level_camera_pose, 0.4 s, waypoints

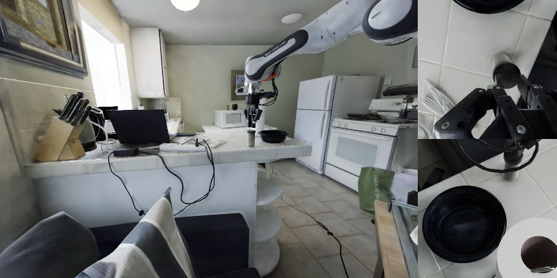R 231 131 883, 0 100 0, 38 0 -92, 28. Camera 251, -1 22 98, 100 4 0
R558533471500600500538500408028

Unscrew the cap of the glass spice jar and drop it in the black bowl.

R557541471500600500512500401064
